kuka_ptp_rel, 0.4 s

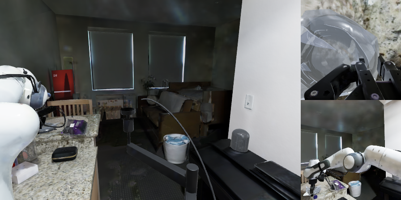R joints 6 69 13 -45 -15 122 -47, 813 167 131, 13 2 -99, -89 44 -10, 23. Camera -394 -277 564, 94 -29 -20, -30 -95 0

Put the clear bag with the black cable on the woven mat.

PTP_REL {A1 0.09, A2 0.35, A3 -0.06, A4 0.60, A5 -0.05, A6 -0.01, A7 -0.02}
GRIP(4.9)
